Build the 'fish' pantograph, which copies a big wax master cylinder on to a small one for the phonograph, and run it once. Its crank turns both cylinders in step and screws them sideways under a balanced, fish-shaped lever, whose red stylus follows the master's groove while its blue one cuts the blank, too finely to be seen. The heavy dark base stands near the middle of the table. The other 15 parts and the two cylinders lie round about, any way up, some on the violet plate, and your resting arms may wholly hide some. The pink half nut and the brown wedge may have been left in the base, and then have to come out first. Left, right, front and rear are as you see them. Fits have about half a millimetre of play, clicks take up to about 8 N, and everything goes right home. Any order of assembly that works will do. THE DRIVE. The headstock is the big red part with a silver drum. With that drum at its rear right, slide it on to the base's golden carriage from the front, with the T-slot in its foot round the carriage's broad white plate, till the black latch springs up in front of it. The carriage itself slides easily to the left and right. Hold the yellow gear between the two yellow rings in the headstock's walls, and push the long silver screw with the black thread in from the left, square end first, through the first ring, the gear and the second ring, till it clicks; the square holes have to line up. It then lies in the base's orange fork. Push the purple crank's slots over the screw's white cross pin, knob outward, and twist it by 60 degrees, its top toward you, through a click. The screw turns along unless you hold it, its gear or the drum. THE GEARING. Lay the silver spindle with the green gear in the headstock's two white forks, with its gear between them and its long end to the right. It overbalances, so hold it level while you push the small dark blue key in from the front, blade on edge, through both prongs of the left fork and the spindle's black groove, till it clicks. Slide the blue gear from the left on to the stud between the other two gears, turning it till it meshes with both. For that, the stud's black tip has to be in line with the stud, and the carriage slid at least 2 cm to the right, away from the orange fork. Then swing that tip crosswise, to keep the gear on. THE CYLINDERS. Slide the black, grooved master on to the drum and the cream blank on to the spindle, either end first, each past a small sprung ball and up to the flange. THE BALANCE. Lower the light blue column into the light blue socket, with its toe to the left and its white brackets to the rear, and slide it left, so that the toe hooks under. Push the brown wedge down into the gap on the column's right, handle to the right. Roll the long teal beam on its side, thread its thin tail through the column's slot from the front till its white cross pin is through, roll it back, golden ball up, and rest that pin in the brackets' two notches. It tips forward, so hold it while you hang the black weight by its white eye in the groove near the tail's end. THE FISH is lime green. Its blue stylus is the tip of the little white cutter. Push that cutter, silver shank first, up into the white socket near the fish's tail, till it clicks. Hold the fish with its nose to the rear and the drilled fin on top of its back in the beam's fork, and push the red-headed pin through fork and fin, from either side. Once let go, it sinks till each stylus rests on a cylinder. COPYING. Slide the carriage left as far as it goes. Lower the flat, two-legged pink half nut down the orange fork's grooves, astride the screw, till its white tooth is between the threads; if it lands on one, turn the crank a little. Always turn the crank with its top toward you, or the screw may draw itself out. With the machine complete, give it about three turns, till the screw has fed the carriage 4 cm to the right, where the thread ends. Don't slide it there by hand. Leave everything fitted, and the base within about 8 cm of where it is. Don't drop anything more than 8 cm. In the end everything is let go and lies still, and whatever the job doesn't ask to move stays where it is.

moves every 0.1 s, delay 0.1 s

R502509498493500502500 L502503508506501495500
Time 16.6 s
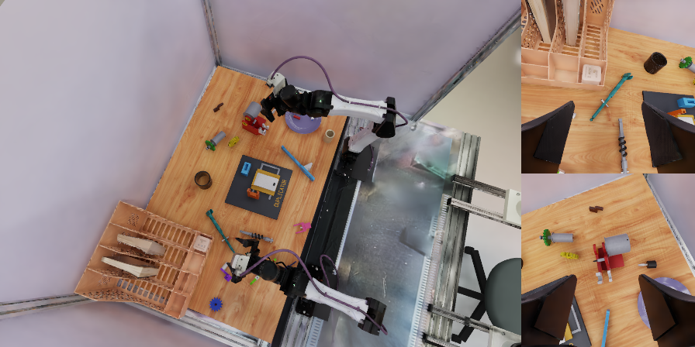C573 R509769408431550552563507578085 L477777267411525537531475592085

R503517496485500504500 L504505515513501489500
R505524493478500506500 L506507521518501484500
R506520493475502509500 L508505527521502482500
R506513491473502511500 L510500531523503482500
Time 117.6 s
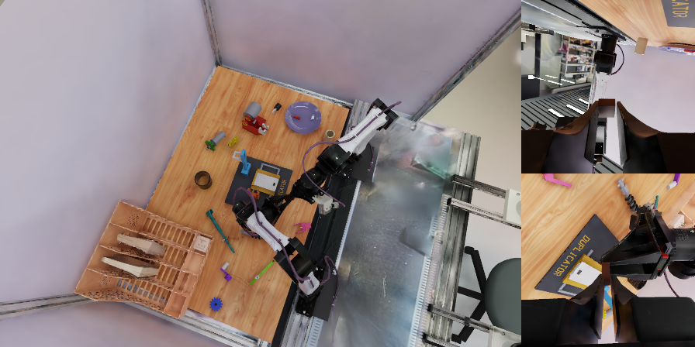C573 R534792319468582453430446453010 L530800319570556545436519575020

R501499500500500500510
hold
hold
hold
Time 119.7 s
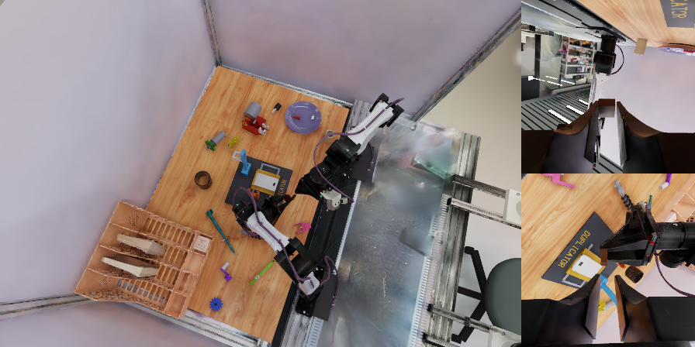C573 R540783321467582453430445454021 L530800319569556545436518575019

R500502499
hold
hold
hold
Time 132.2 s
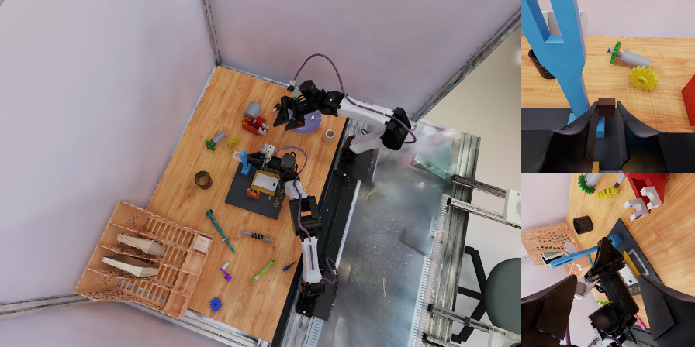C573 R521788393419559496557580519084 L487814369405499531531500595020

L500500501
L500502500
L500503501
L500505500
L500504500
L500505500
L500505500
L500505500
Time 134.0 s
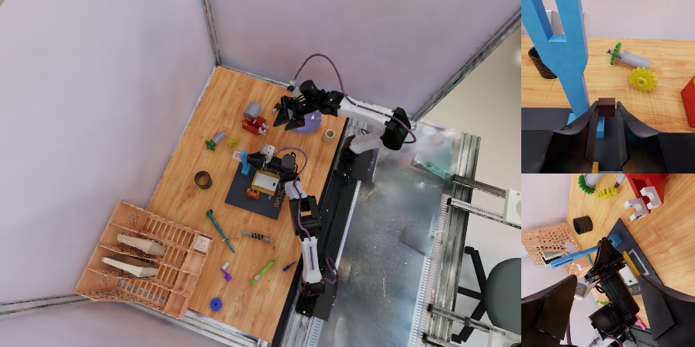C573 R521788393419559496557580519084 L487814369405498531531499595020

L500504501
L500505501
L500506501
L500507501
L500508501
L500507501
L499507501
L499506501
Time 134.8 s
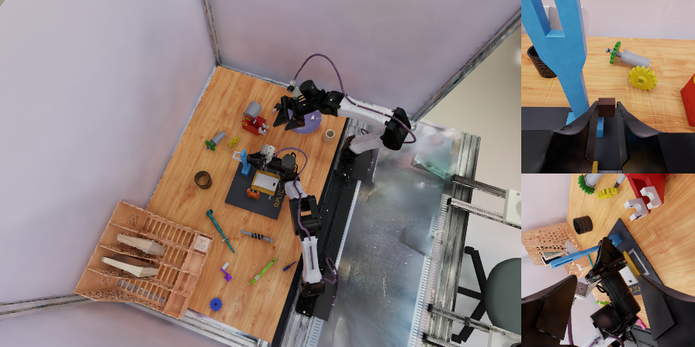C573 R521788393419559496557580519084 L488817369405499532532500595020

L499491501
L500484501503499500490
L500484501503499500490
L500484501503499500490
L500484501503499500490
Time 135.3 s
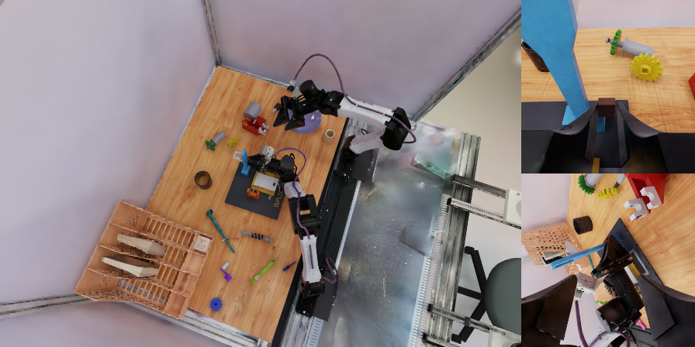C573 R521788393419559496557580519084 L487820369405501532532503595020

L500485501503499500490
L500485501503499501490
L500485501503499501490
L499485501503499501490
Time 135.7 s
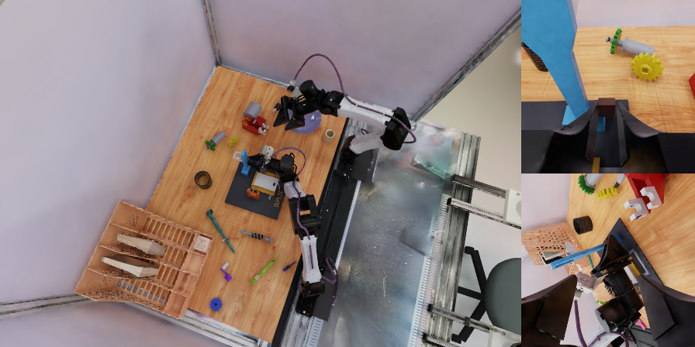C573 R521788393419559496557580519084 L487820369405502532532503595020

L499485501504499501490
L499486501504499501490
L499486501504499502490
L499486501504499502490
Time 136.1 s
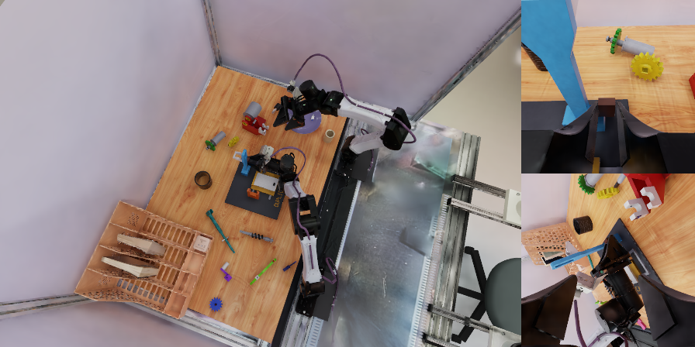C573 R521788393419559496557580519084 L487820369405502532532503595020

L499486501504499502490
L499487501504499502490
L498487501504499501490
L498487501504499501490
L498488501504499501490
hold
L501522499495501499490
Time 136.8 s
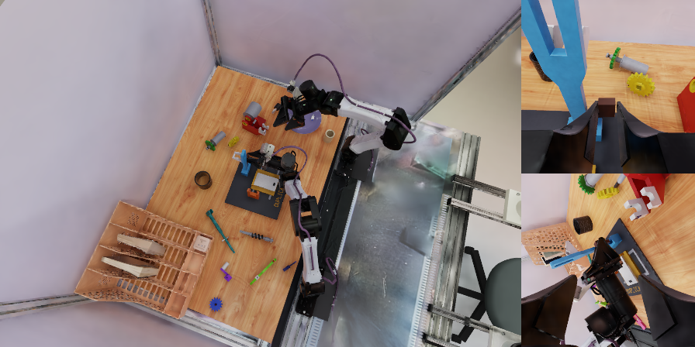C573 R521788393419559496557580519084 L487809370405496530530494595020

L502541496489502497490
L502543496488502497490
L500500500500500500490
L500500500
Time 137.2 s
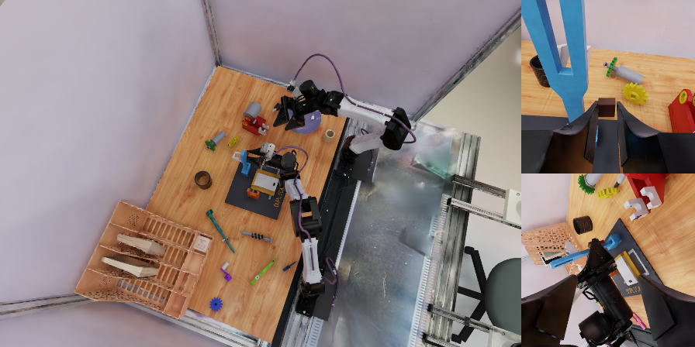C573 R521788393419559496557580519084 L487807370405495530530492595020

L500493501
L500493501
L500493501
L500496501
L500500501502499500490
L500504501
L500507501
L500507501
L501504499498500500490
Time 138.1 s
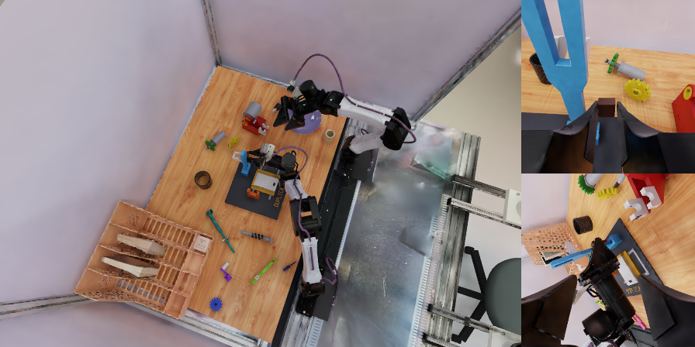C573 R521788393419559496557580519084 L487809370405495530530493595020

L501499496494501501490
L501499497494501501490
L502500497495501500490
L502500498497501500490
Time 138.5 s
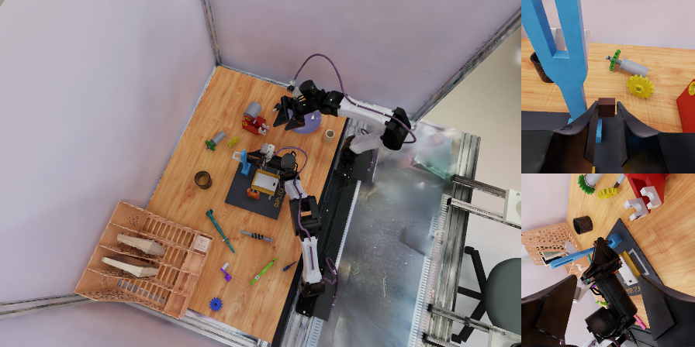C573 R521788393419559496557580519084 L487811369405496530530496595020

L501501499
hold
hold
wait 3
L501498500
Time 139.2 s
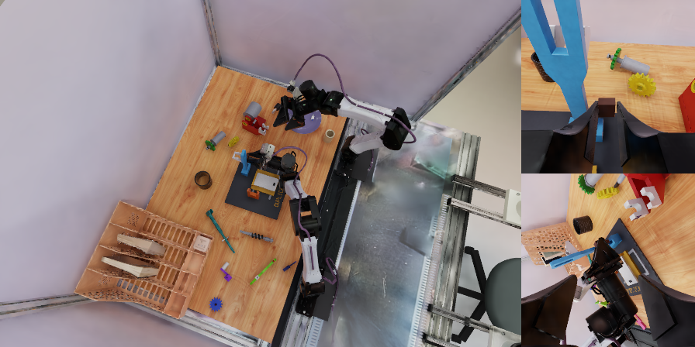C573 R521788393419559496557580519084 L487812369405497530530498595020

L501497500
L501496501
L501495501
L501494501
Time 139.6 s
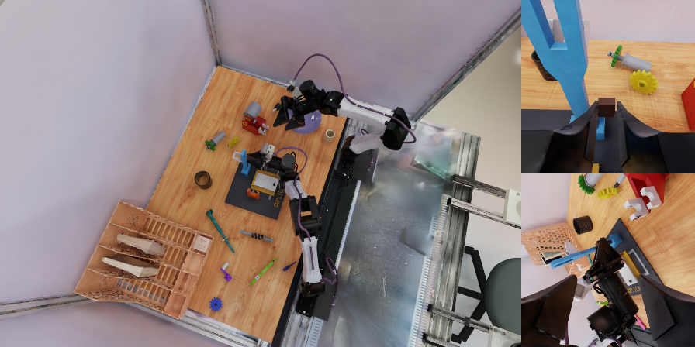C573 R521788393419559496557580519084 L487813368405497530530499595020

L501494501
L500494501
L500494500
L500495500
L500496500
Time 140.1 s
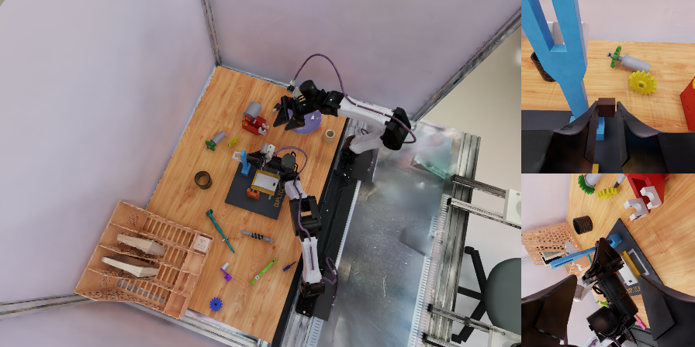C573 R521788393419559496557580519084 L487812369405497531531499595020

hold
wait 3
L501501501500501500490
hold
hold
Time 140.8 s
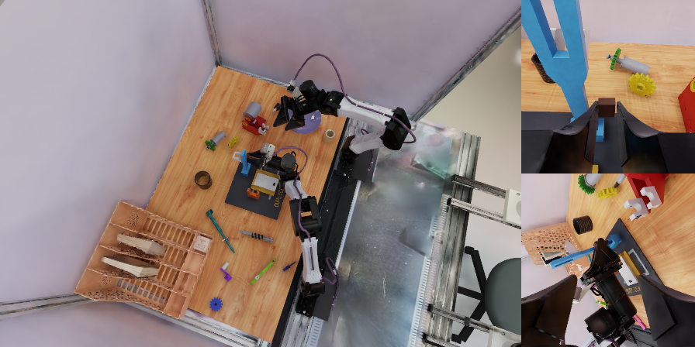C573 R521788393419559496557580519084 L487811369405497531531498595020

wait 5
L500501500
L500502500
L501503500
L501504500
L500505501
L498506501
L499507502
L500509502
L502510502
L502511501
L501513501
L499514500
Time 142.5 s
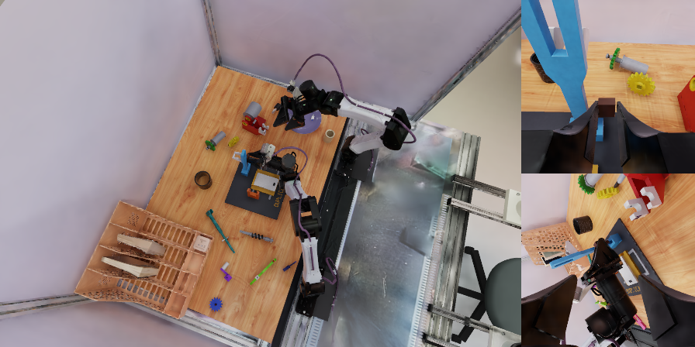C573 R521788393419559496557580519084 L487811369405497531531498595020

L499515500
L499516500
L500516500
L500516500
